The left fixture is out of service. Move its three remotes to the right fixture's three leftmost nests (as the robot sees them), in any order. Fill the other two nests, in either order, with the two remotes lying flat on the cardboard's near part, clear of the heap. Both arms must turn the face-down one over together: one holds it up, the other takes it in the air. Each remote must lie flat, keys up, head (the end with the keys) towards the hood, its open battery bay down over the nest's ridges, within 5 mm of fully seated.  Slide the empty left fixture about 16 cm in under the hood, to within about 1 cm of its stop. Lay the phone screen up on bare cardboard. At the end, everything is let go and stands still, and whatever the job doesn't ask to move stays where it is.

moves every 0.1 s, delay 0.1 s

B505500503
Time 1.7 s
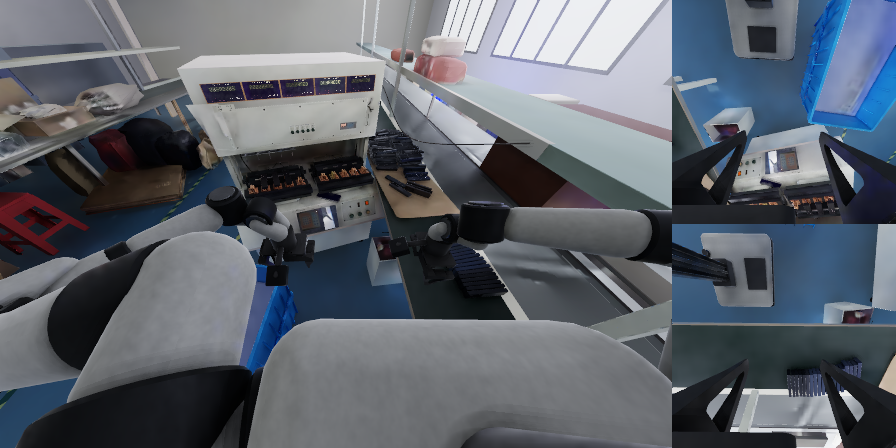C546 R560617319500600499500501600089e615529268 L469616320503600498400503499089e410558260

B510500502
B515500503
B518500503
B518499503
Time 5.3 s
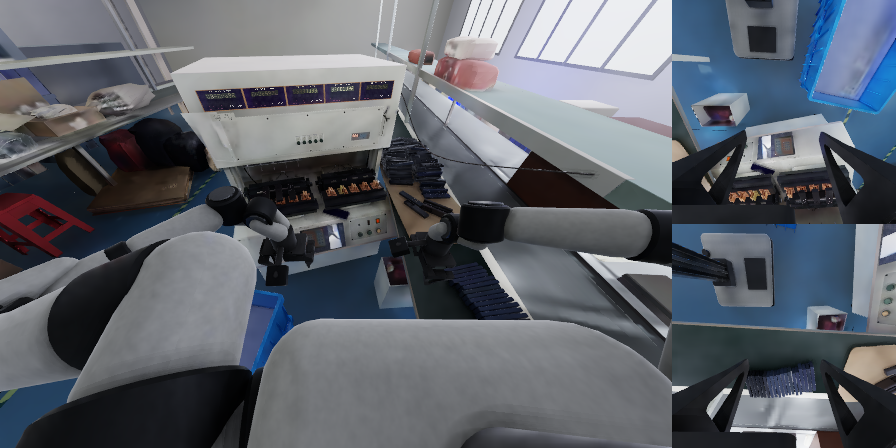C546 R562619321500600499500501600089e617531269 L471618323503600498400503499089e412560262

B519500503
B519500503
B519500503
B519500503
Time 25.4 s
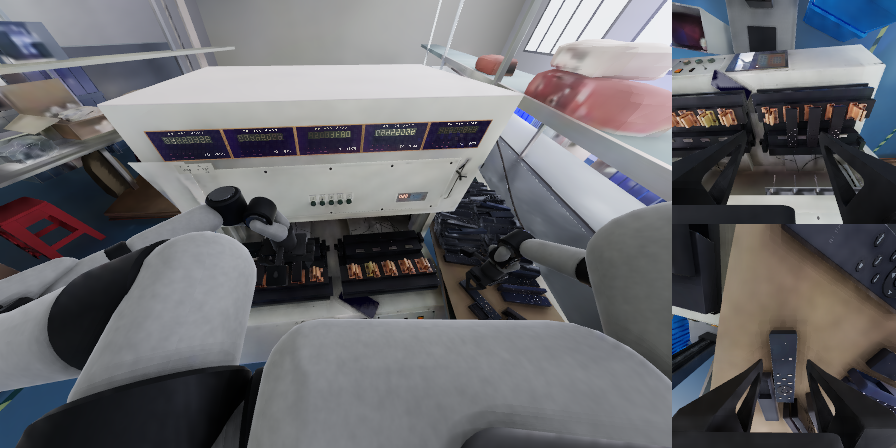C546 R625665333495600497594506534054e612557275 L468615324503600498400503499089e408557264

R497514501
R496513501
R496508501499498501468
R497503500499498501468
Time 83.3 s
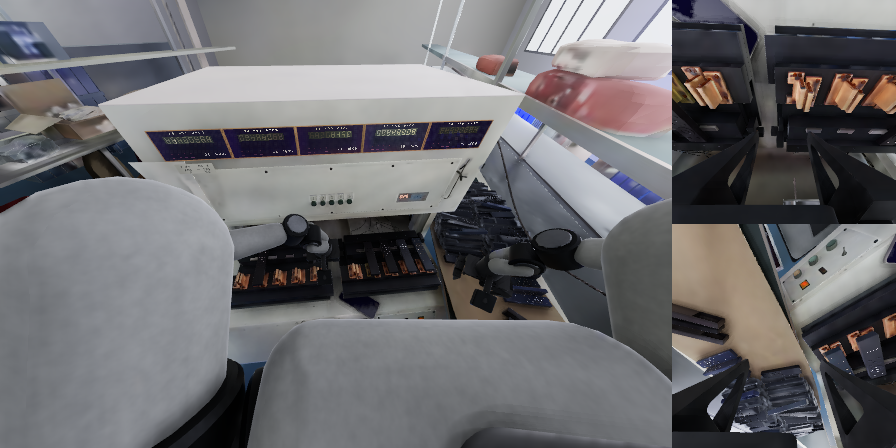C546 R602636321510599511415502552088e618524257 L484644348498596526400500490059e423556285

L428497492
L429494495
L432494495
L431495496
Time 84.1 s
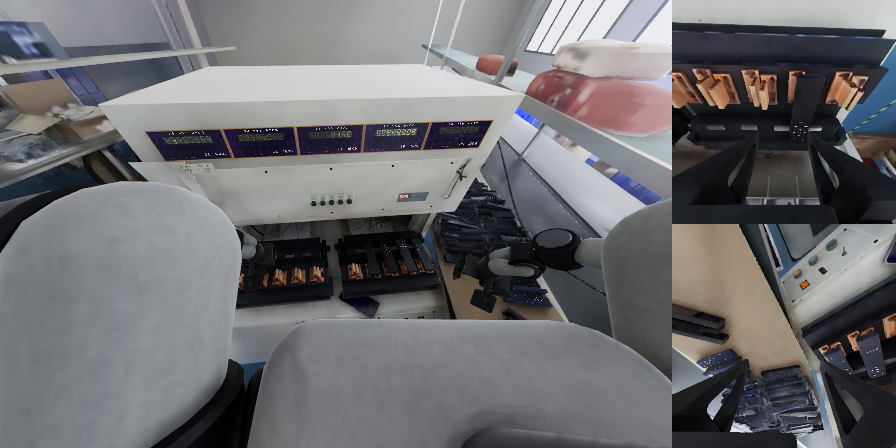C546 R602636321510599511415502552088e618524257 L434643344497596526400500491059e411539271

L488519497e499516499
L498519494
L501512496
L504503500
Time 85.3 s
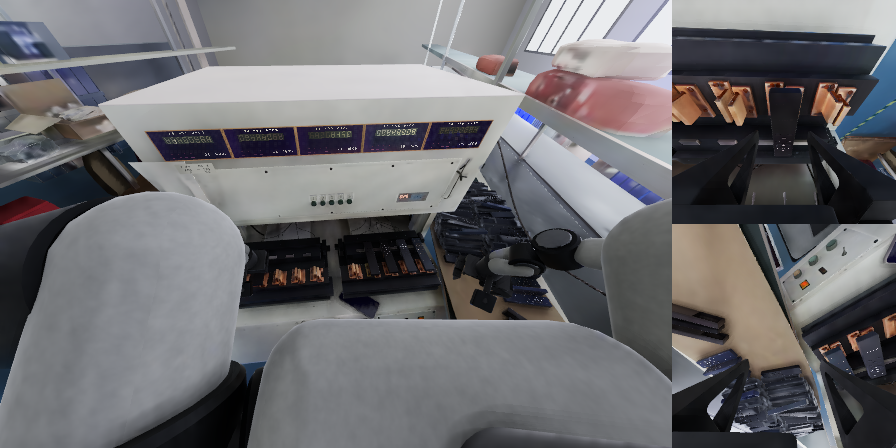C546 R602636321510599511415502552088e618524257 L428650343496597526400499490059e411545271

L500516499
L500516499
L499513501
L499511501
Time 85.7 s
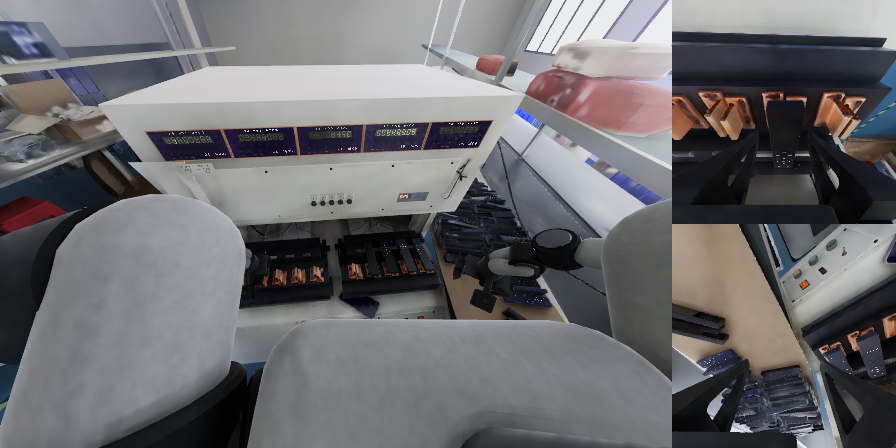C546 R602636321510599511415502552088e618524257 L428656343496597525400499491059e411548271

L499507500500500499464
L499503501500500499464
L499500502500500500478
L500499501500500500490
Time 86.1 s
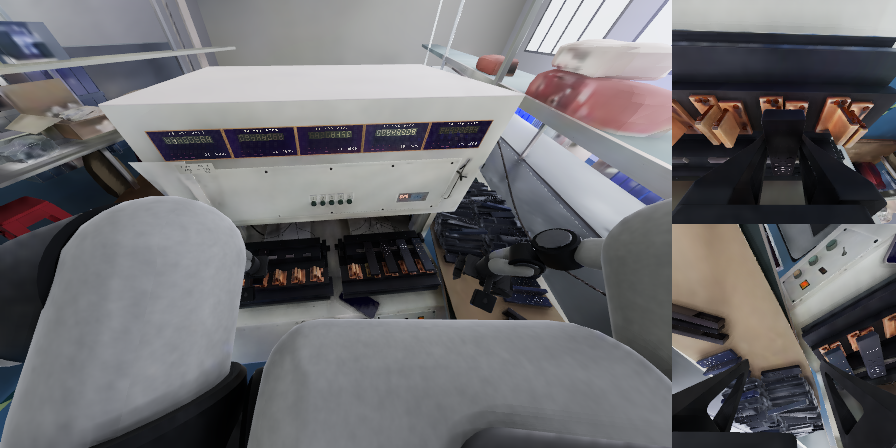C546 R602636321510599511415502552088e618524257 L428658343497597525400500491034e412549272

L500500500500500500490
L499499500500500500490
L499492500
L499485500
L501475499
L501467500
L510471500
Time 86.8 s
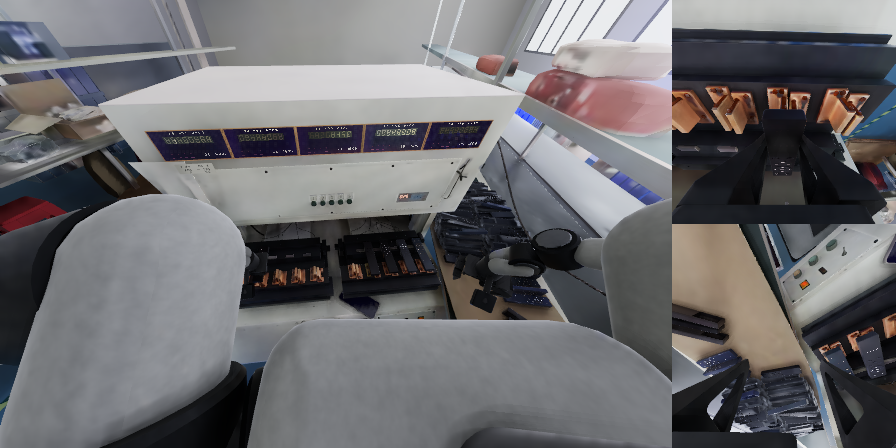C546 R602636321510599511415502552088e618524257 L430650343499597526400501491034e411546271

L520477499
L543488501
L558495505
L571498508
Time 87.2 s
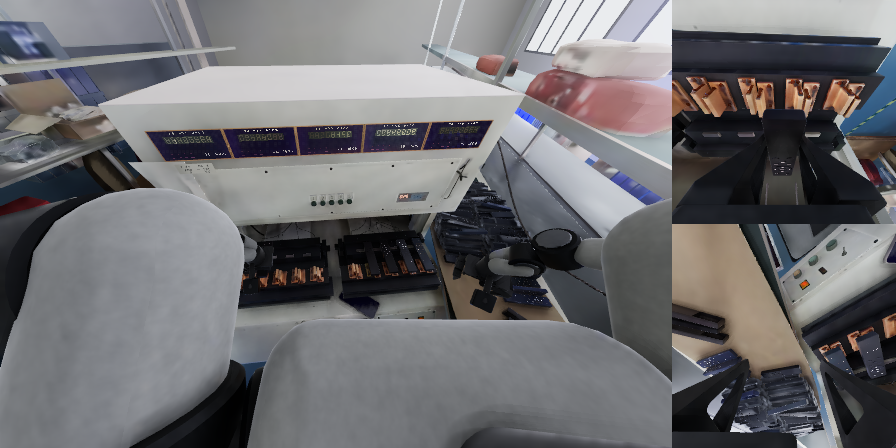C546 R602636321510599511415502552088e618524257 L441645343496597525401498490034e411544272

L576497508
L575496508e514532517
L575496508e518536518
L576499505
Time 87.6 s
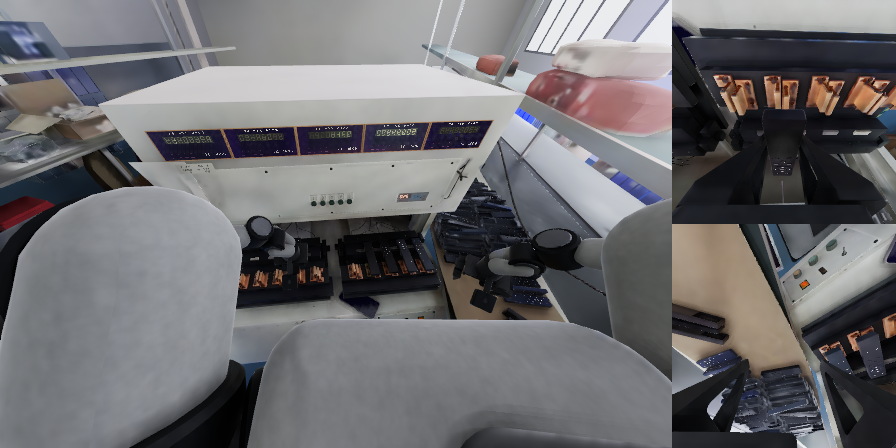C546 R602636321510599511415502552088e618524257 L466644347495597526400498491034e416552278

L577500503
L576500503
L573500504
L565501503
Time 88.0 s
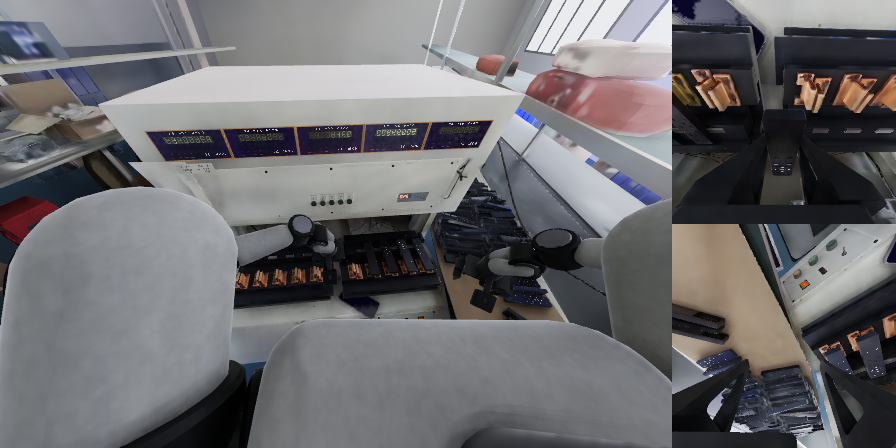C546 R602636321510599511415502552088e618524257 L498644350497597526400499491034e429567287

L558501503
L541509503e532523509
L530517501e527521504
L515521498
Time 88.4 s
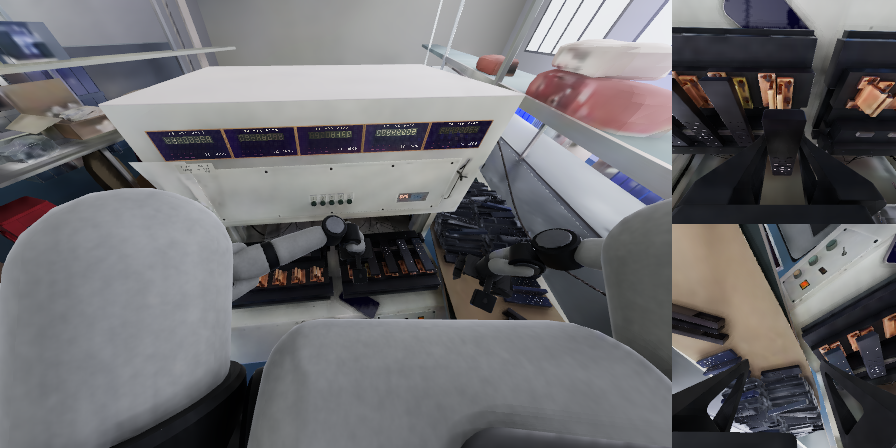C546 R602636321510599511415502552088e618524257 L515646351498597526400500491034e441575292

L506518498
L502510498
L503504498
L503500498
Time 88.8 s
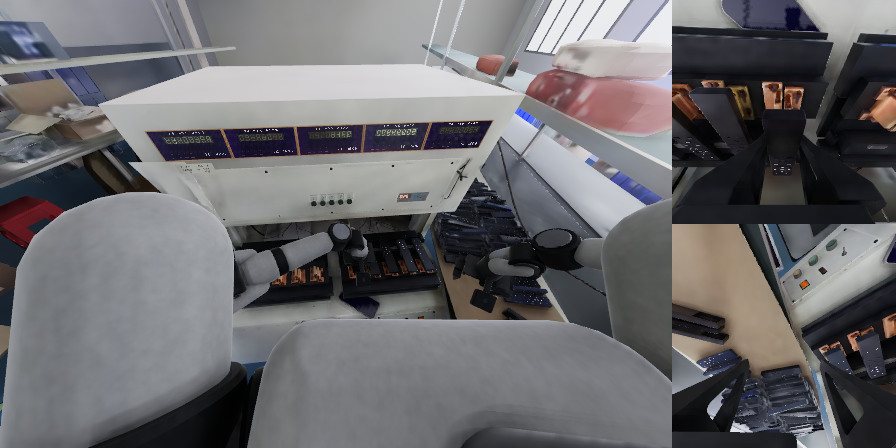C546 R602636321510599511415502552088e618524257 L517652352497597526401499490034e445578292

L502501498
L501501498
L501501498
L501501498
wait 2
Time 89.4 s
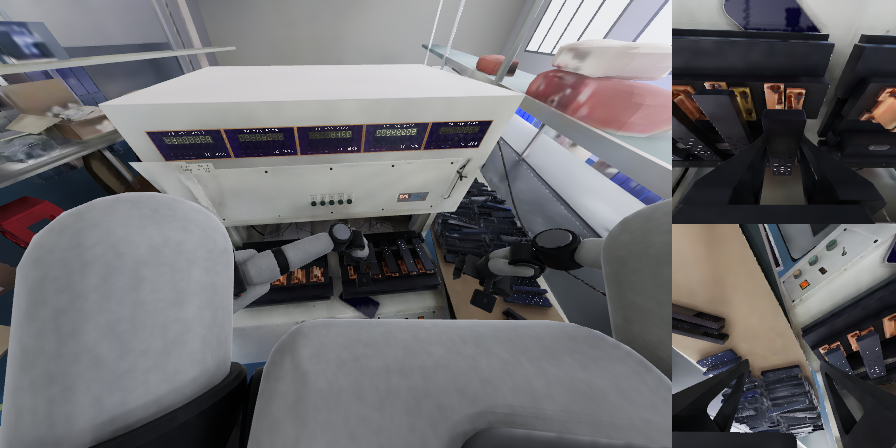C546 R602636321510599511415502552088e618524257 L517652351497597525400500491034e445579292

hold
L500501499
L499503498
L499504497
L498505497
L497503498
L497502500
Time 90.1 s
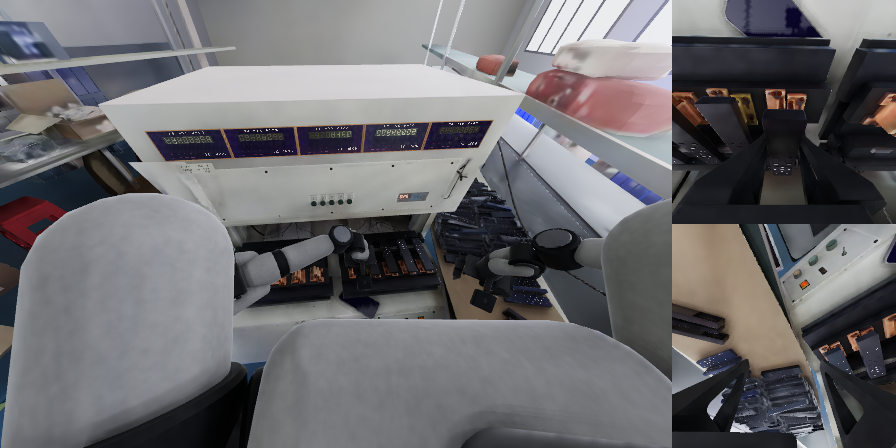C546 R602636321510599511415502552088e618524257 L518653350498597525400500492034e445579292

hold
L498502501
L498504501
L498506500
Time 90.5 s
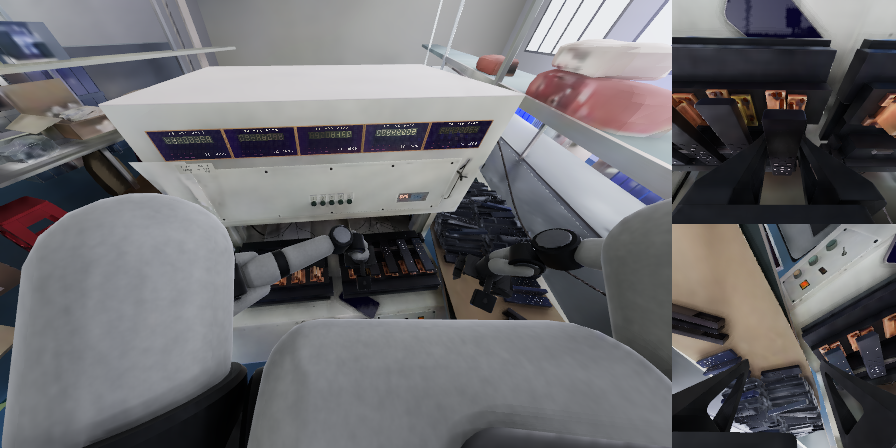C546 R602636321510599511415502552088e618524257 L517654350498597525400500491034e445579291

L498505500
L500505500
L500503501
L500503500
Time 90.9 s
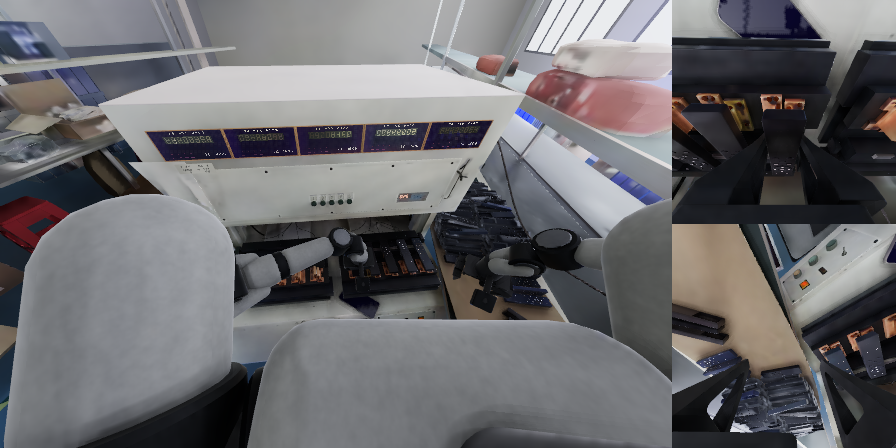C546 R602636321510599511415502552088e618524257 L517656350497597525400499491034e445580291

L500504501
L500505500
L499505500
L500504500
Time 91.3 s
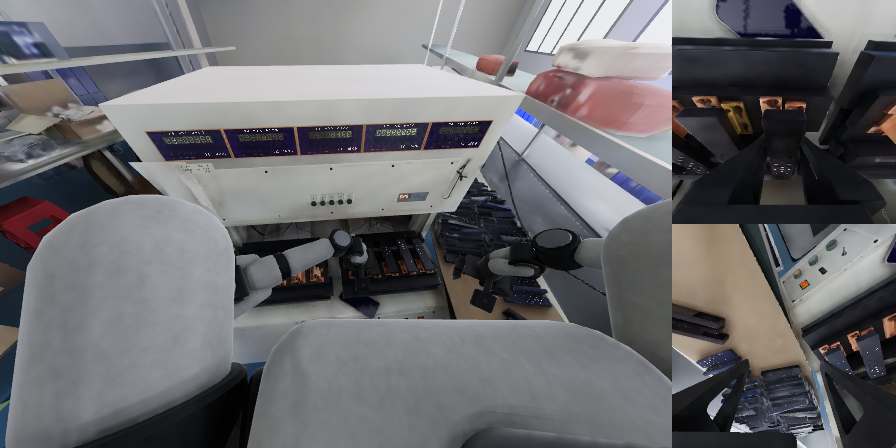C546 R602636321510599511415502552088e618524257 L517657350497597526400500491034e446580291

L499503500
hold
hold
hold
L500501500500499500523
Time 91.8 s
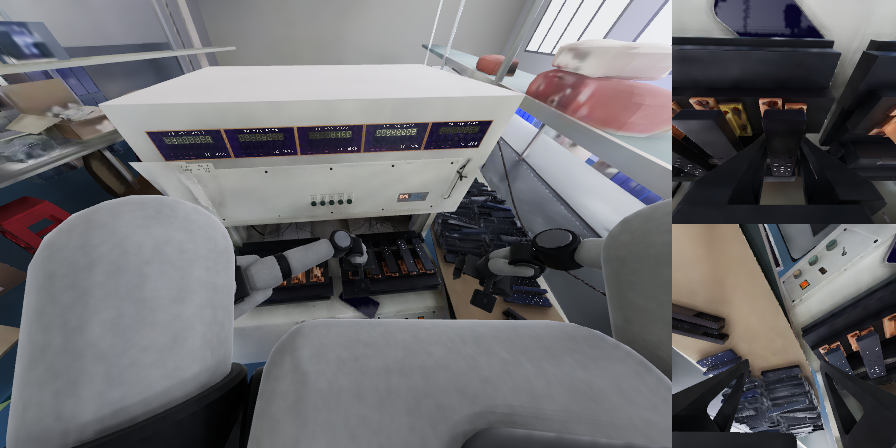C546 R602636321510599511415502552088e618524257 L517658350497597526400499491034e446581291

L500501500500499500523
L500501499500499500517
hold
hold
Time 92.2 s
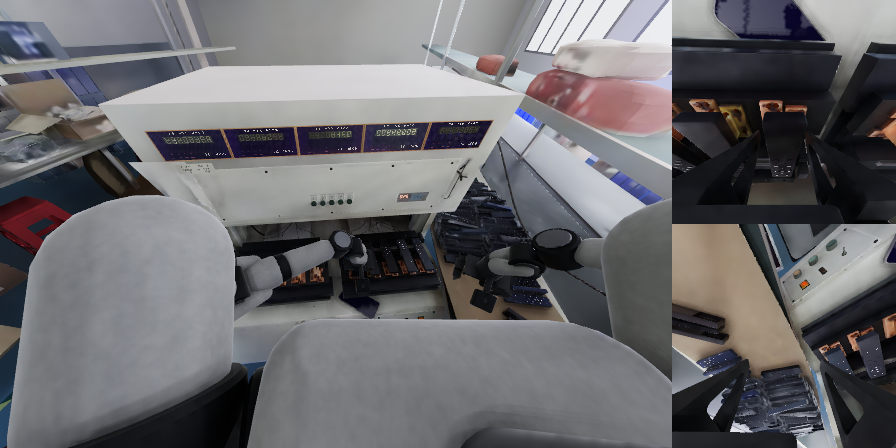C546 R602636321510599511415502552088e618524257 L517659350497597525400500491055e446581291

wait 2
L500490500
L500482500
L500472499
L493469500
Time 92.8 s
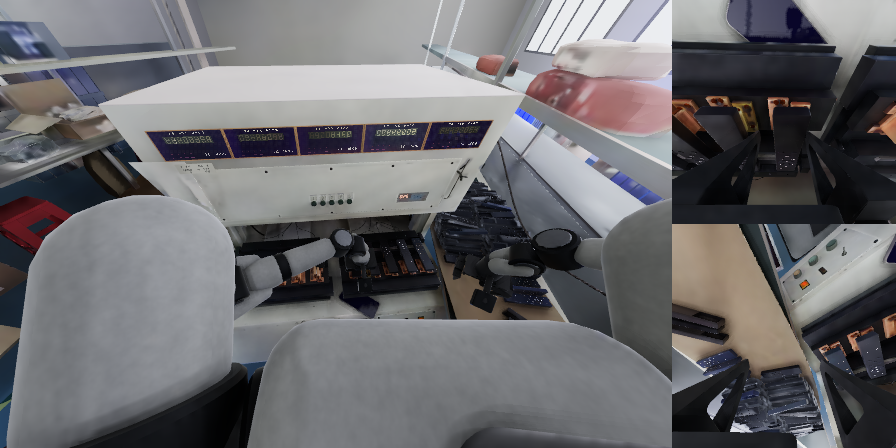C546 R602636321510599511415502552088e618524257 L518653349498597525400501491055e444579290

L478478493
L466489485499500501500
L447501476497499501500
L441505469497499501500
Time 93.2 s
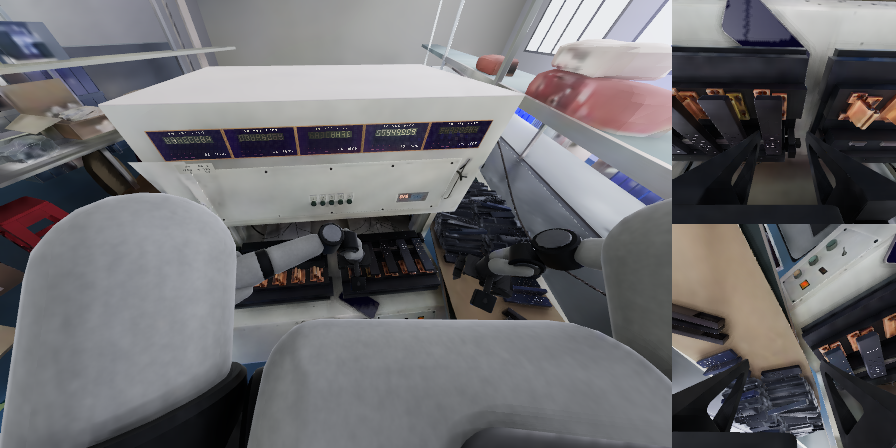C546 R602636321510599511415502552088e618524257 L507647344498597525400500491055e433573286

L437506465497499501500
L436508462496499500500
L435507463496499500500
L435506464496499501500e469462466
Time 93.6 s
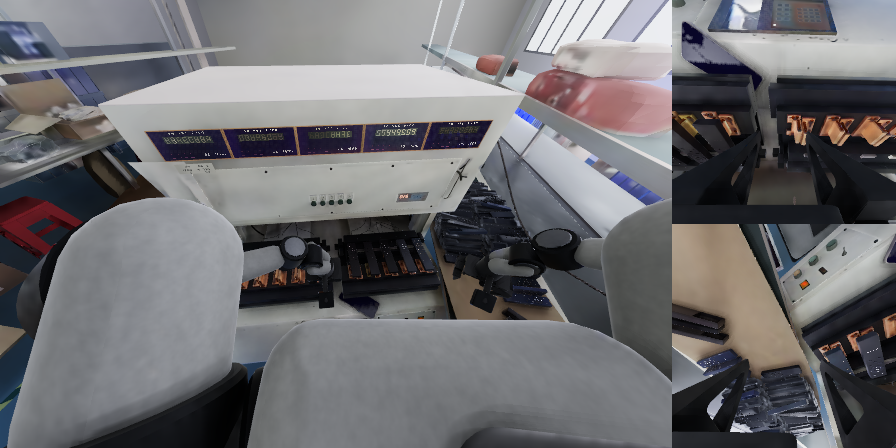C546 R602636321510599511415502552088e618524257 L486649332499598522400501491055e419563276

L439508465497500501500e476464470
L441510467
L454520475498500501500
L469530481
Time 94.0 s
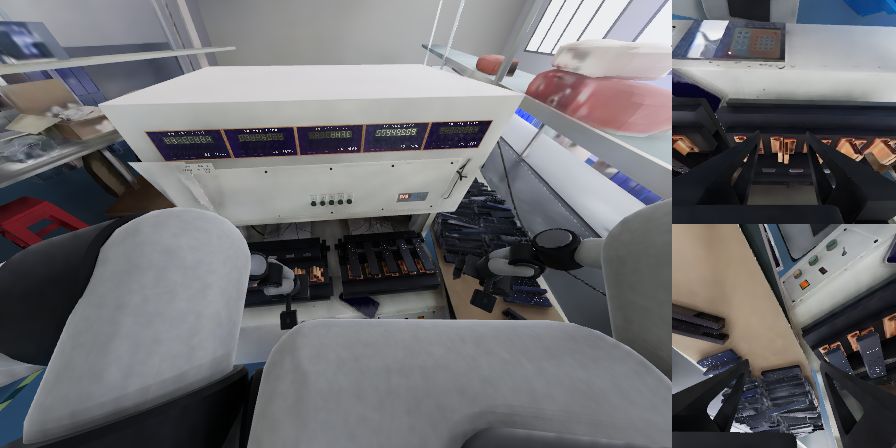C546 R602636321510599511415502552088e618524257 L463653319498598519400500491055e410551266

L488538491
L497540497
L504528507
L503516515
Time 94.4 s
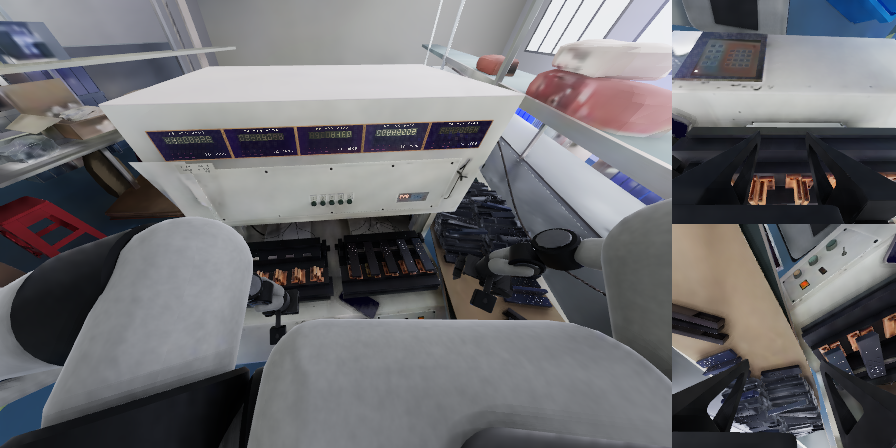C546 R602636321510599511415502552089e618524257 L456667315497599516400499490055e410556264

L500505519
L499500517
L500496516
L499494517
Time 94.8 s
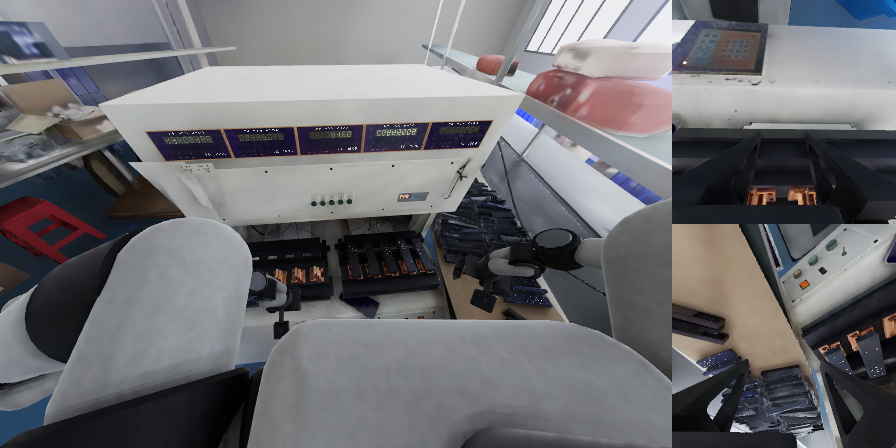C546 R602636321510599511415502552089e618524257 L456671320497599517400499491055e413561266

L499493516
L499493515
L498492520
L497491526
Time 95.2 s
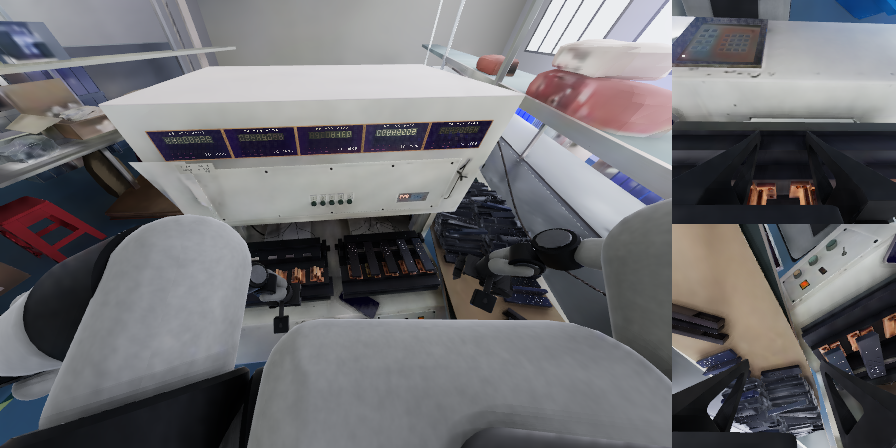C546 R602636321510599511415502552089e618524257 L456670322498599514400500491056e413562268

L497491532503499501500
L496490538504498501500
L496490541505498500500
L496489542505499500500
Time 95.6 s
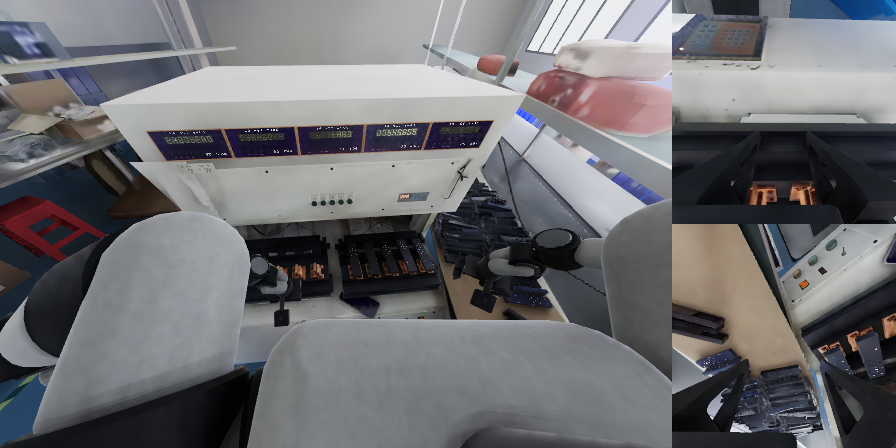C546 R602636321510599511415502552089e618524257 L456670327498599511400499492056e415564271

L494489545505499501500
L494489548505498501500
L494489551506498500500
L494489552506498500500e514511517
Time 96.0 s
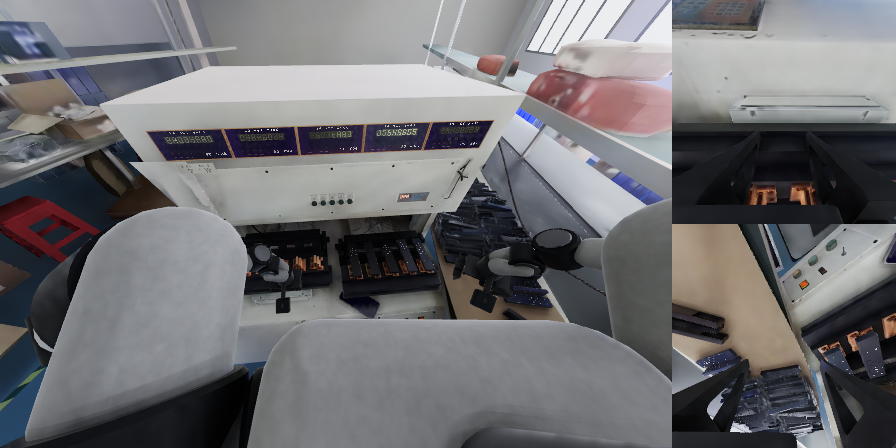C546 R602636321510599511415502552089e618524257 L455670337499599511400500491056e419567276

L494490551506499501500e516511518
L494490551506499501500
L494489548505498501500
L494489545505498501500
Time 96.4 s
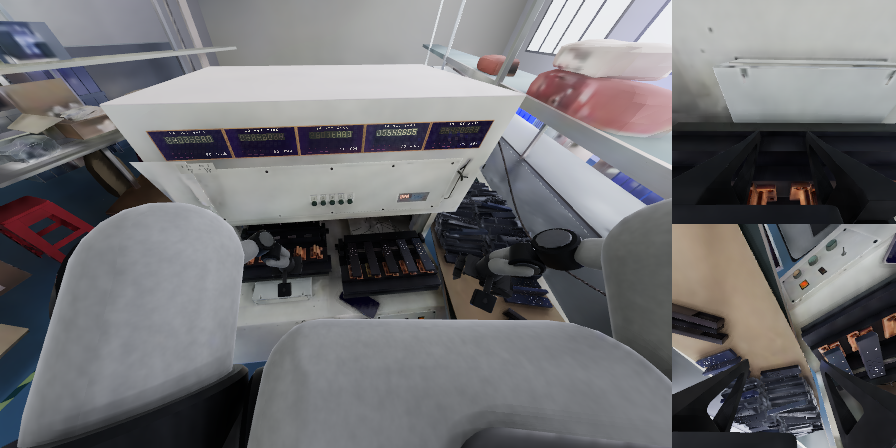C546 R602636321510599511415502552089e618524257 L454670349499599512400500492056e425571281

L495490539504499501500
L495490534504499501500
L496490530504499501500
L496489528504499501500
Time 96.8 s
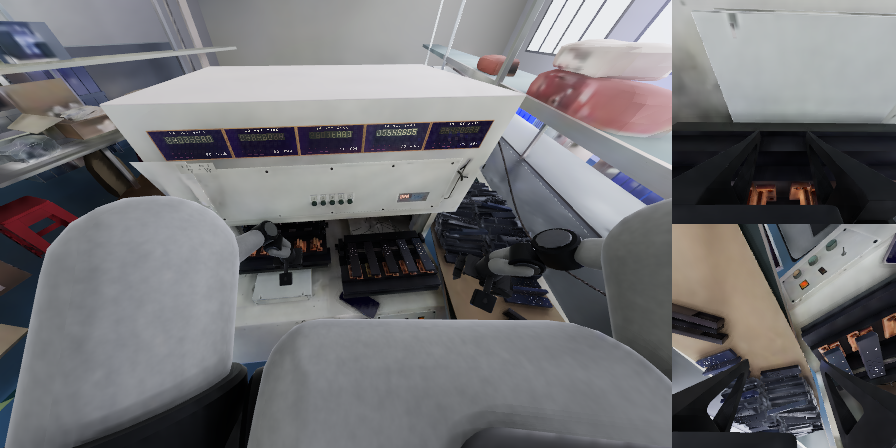C546 R602636321510599511415502552089e618524257 L453670359498599513400499492056e431572288

L496489527504499500500
L496490526504499500500
L496490522504499501500
L497490517504499501500
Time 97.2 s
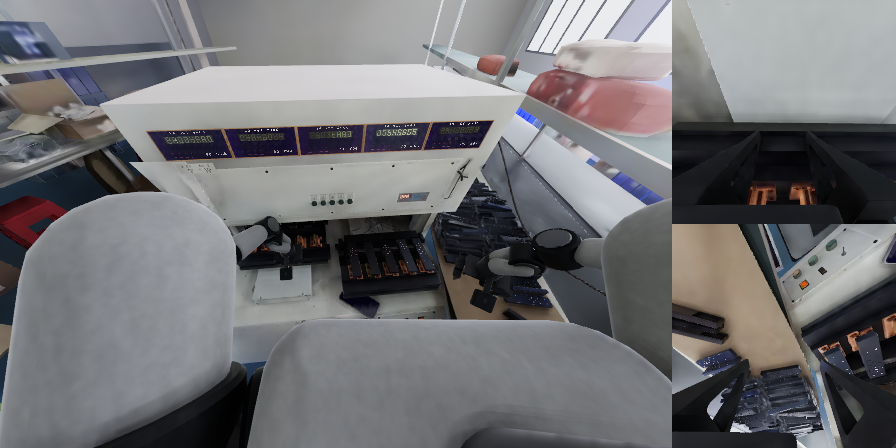C546 R602636321510599511415502552089e618524257 L453670363498599513400499492056e435573291

L497490514504499501500
L497489514504499501500
L497490513504498500500
L497490514504498500500
L499490514504499500500
L499490514504499500500
L497490513503499500500
R493505500502496500460 L498490505503499500500
R485510501503492500460 L499490496504499501500
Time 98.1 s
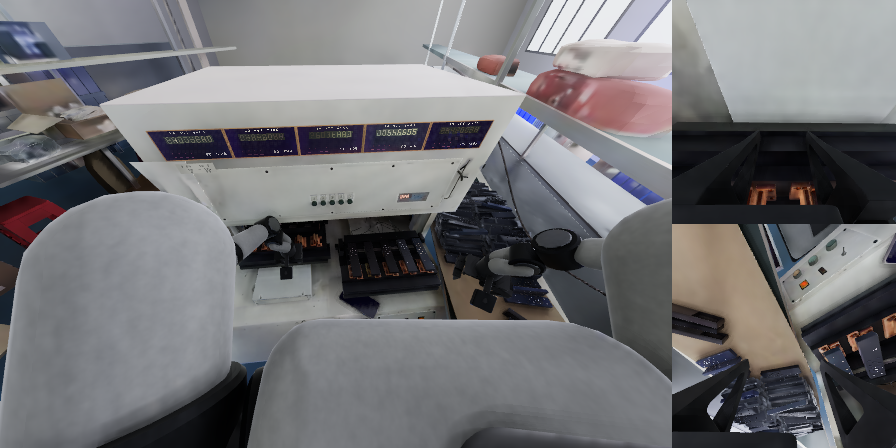C546 R602636322511599513414503551075e618525258 L453670363498599514400499491056e433572290

R467521501506484500460 L502490478503499500500
R453529501508478500460 L499493460
R440535499509474502462 L485486451500499501500
R437537501510473501478 L474474455502499501500
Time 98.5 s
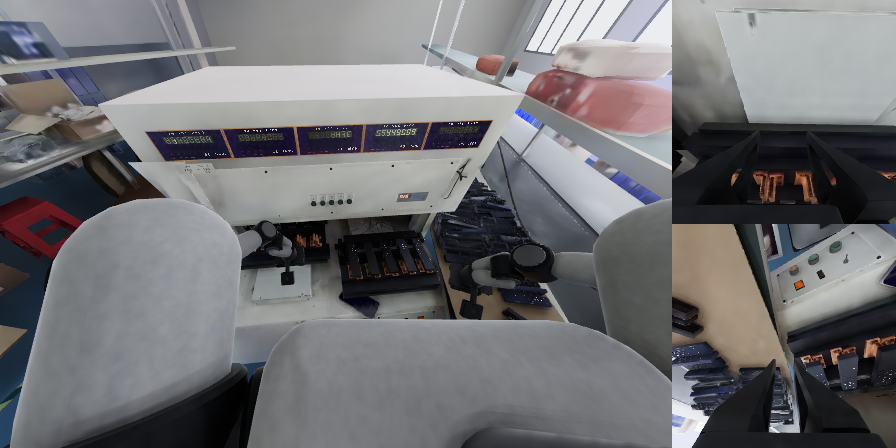C546 R589646323509596526403502525002e618534261 L455665352500598518400502491056e422566280

R434537501508477501500 L465463464503499502500
R432536501507481502500 L465459469503498502500
R440532502505487500500 L472465473503499501500
R446530500503492500500 L478471477502500501500
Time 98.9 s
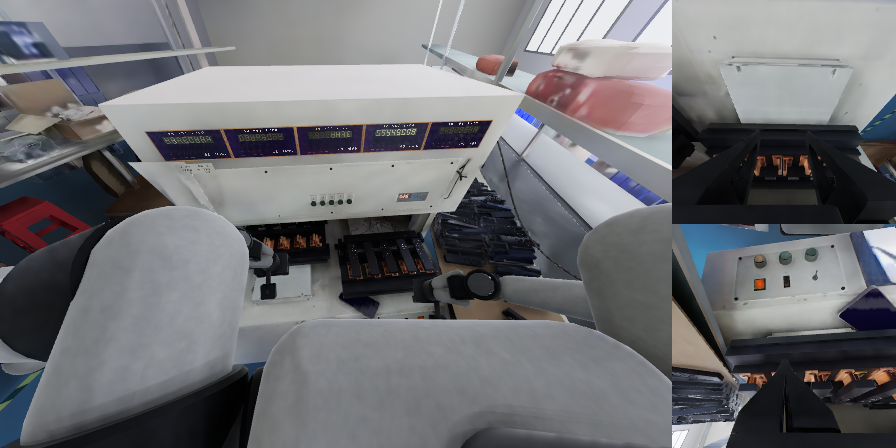C546 R564660324499593537400500498000e615551266 L444650339498597524400500490056e411551269

R452524501502494500500 L484479485
R460520499501496500500 L490483490501499500500
R473514499501497500500 L495489497
R481510499 L500494499
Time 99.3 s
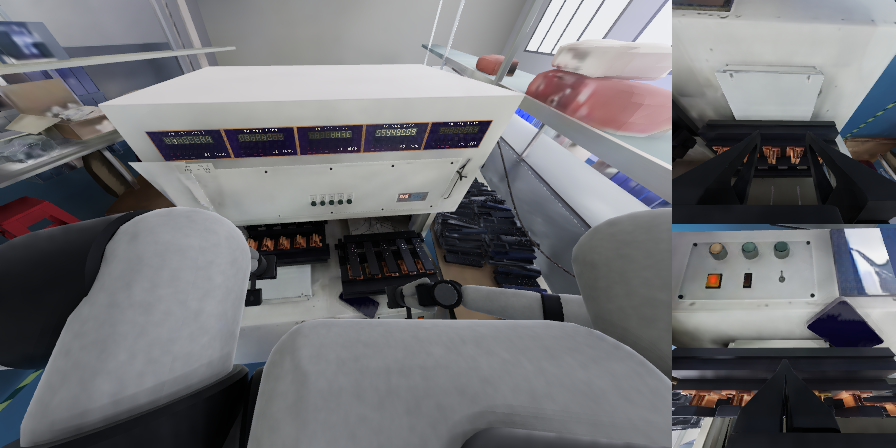C546 R547667325496592539400499491000e610564269 L439645334496597525401499490056e408541265

R491506499 L501497502
R498503499 L501497502
L501497502
R501502499 L501497502
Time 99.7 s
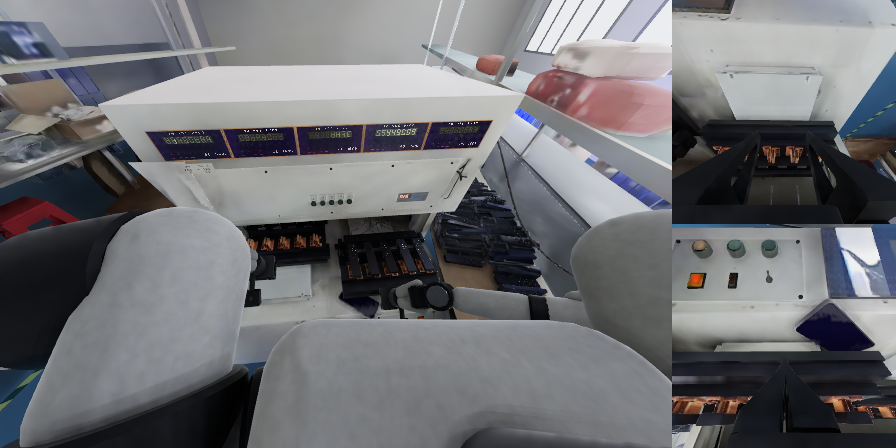C546 R545668325495592539400499491000e608567270 L439645334497597525401499490056e408540264

L501497502
R501502499 L501498501
hold
hold
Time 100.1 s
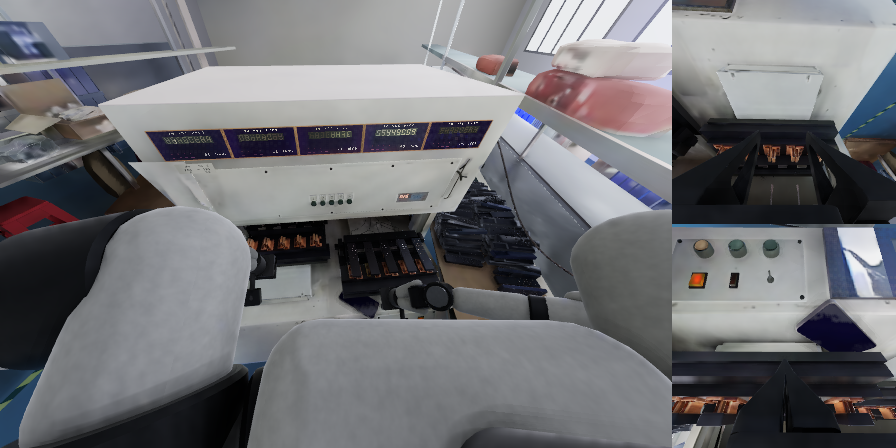C546 R545668325496592539400500491000e608567270 L439644334497597525401500490056e408540264

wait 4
R500501500501496498500
R500502501502491496500
R499505501503485493500
R498504505505480491500
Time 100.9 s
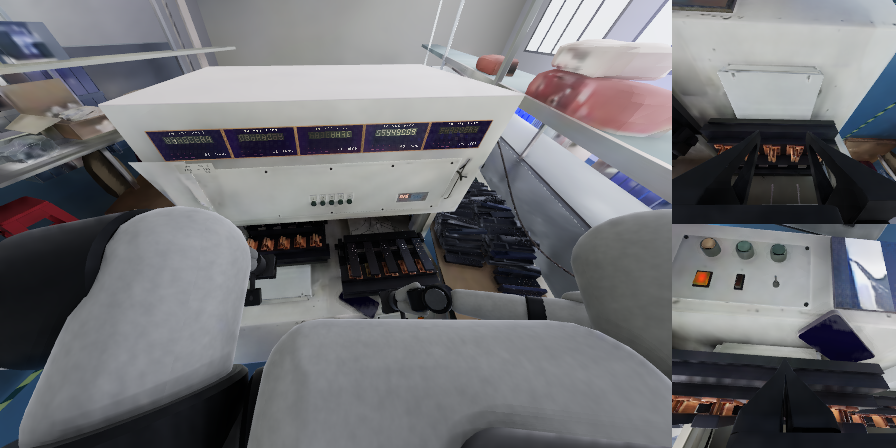C546 R547671324499591541403508479000e607568271 L439644334497597525401500490056e408540264

R496505504505477491500
R495505504504476491500
R496505504504480493500
R496505505503484495500e490491519
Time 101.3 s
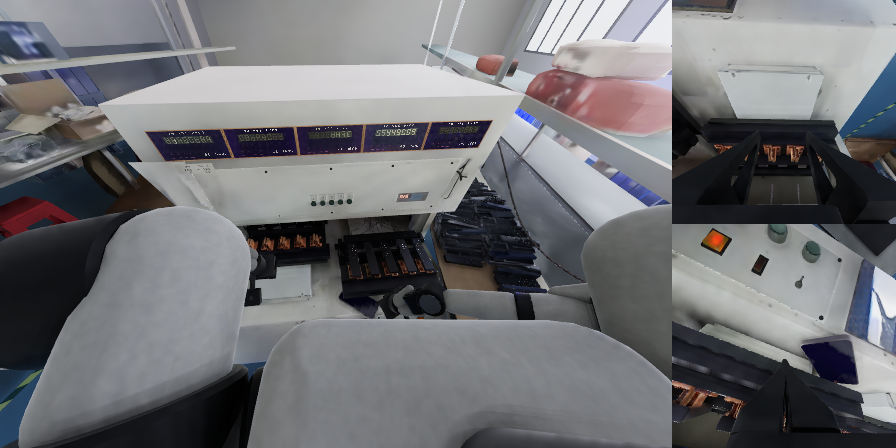C546 R546674325498589546416524451000e604568275 L439644334497597525401500490056e408540264

R496509504501490497500e488492520
R496510510502494499500
R493510514502498501500
R493514507
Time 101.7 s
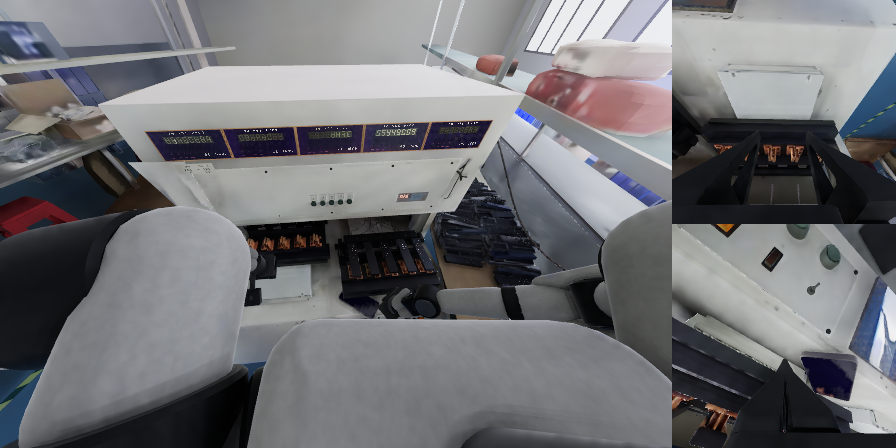C546 R546679326498588548423529443000e600568280 L439644334497597525401500490056e408540264

R494516503e485503513
R493515503e484500516
R489506505
R482498508
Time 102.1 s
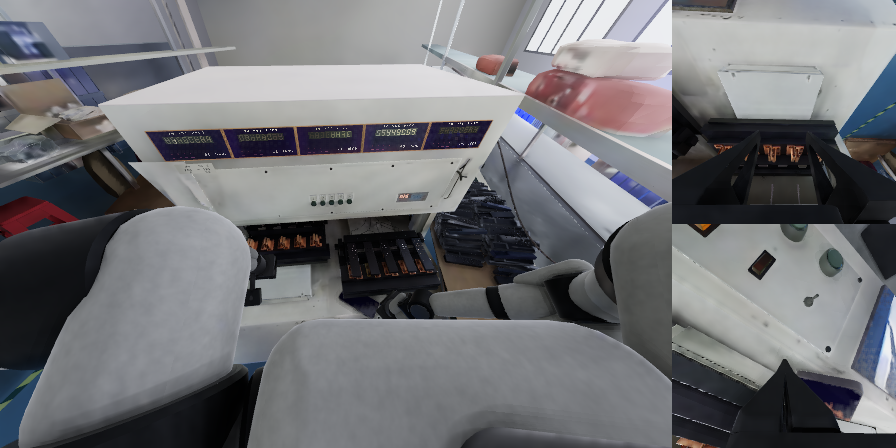C546 R546685326498588547424529442000e596570283 L439644334497597525401500490056e408540264

R500500500500500500500
R500500500
R505500499
R501499501
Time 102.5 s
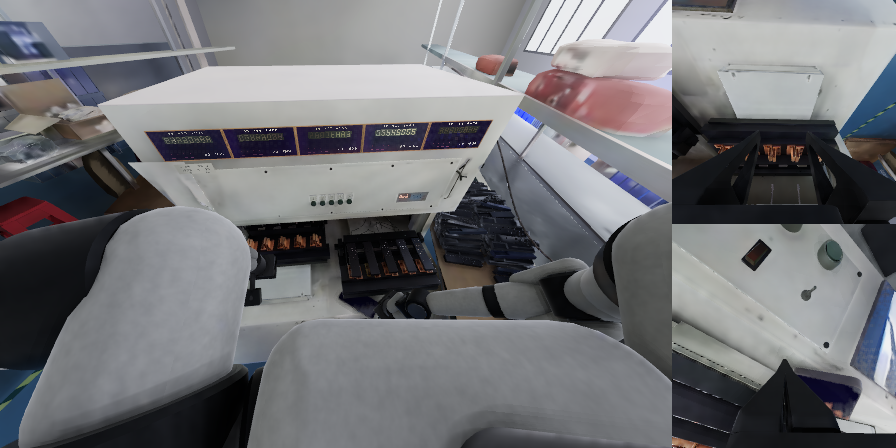C546 R544685326498588547424529441000e595570284 L439644334497597525401500490056e408540264

R502499502
R501499502
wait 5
R498499501500500501500
R496499501
R494499501500501502500
R494499501e492493511
R493499501e490491513
R492498503
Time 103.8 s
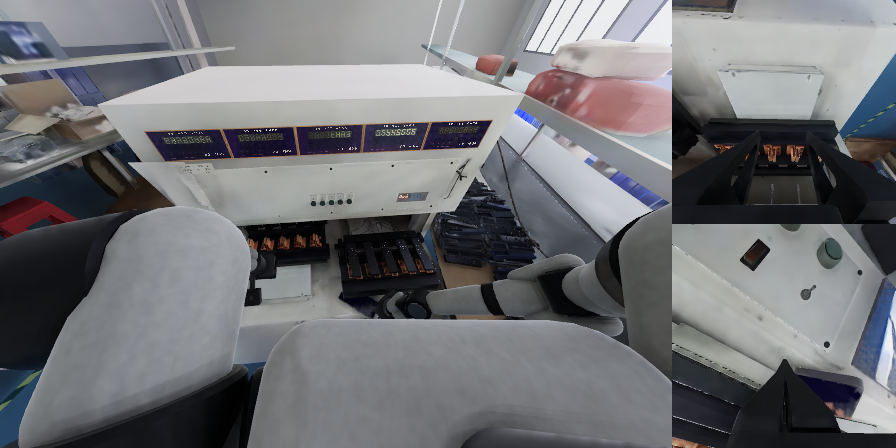C546 R544685326498588547424529442000e594569286 L439644334497597525401500490056e408540264

R490499502501500502500
R493499501
R494499500e493495508
R494500499e491494509
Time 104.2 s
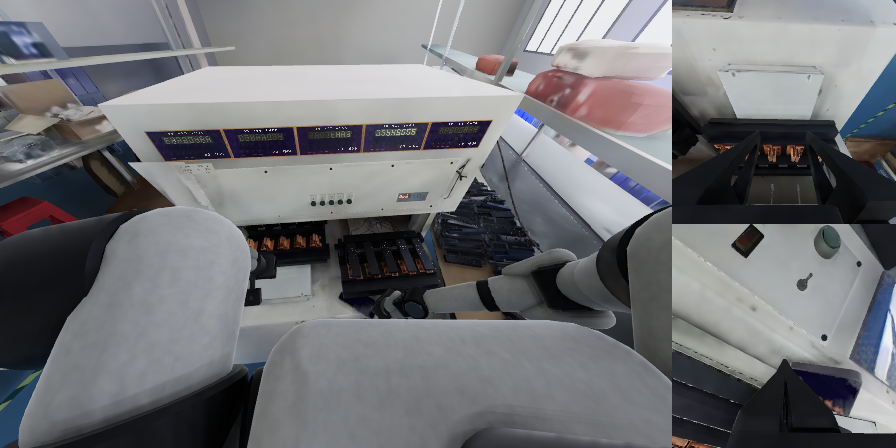C546 R542685326497588547423528442000e592568288 L439644334497597525401500490056e408540264

R492498501500501501500
R492498501
R493499499
R492499497
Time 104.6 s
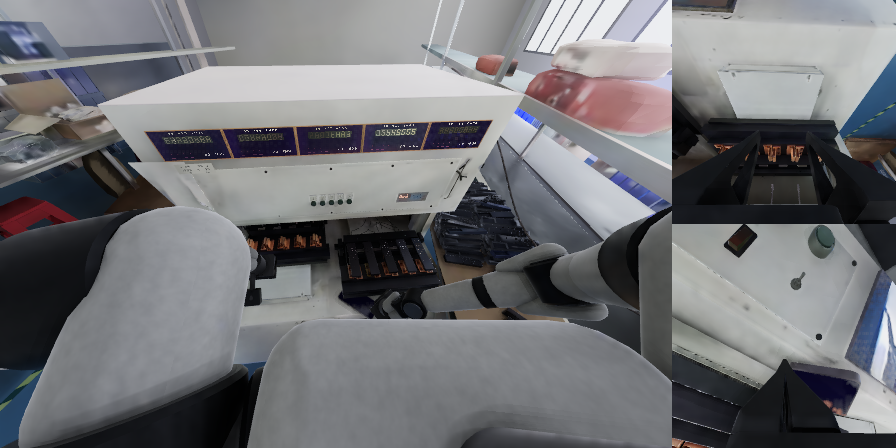C546 R541685326497588547423528443000e590567290 L439644334497597525401500490056e408540264

R491499496e494497505
R491499496e493497506
R491499497
R494499499
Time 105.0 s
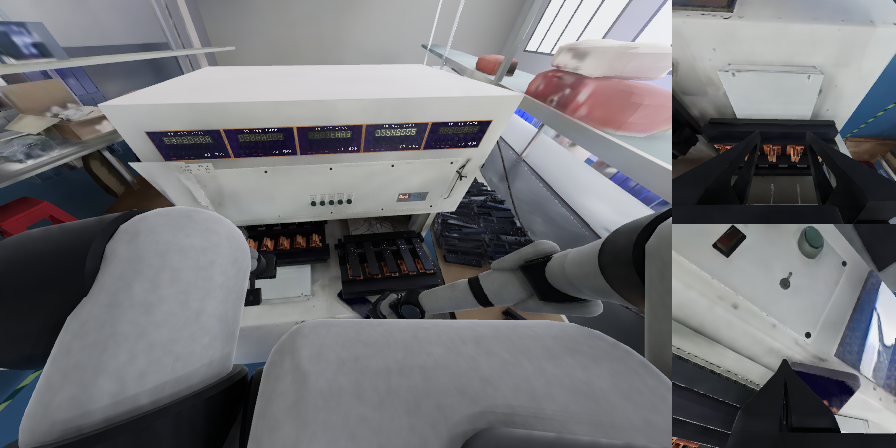C546 R538685325497588547423528442000e588567291 L439644334497597525401500490056e408540264

R494499497
R493499496
R492499495
R490499494
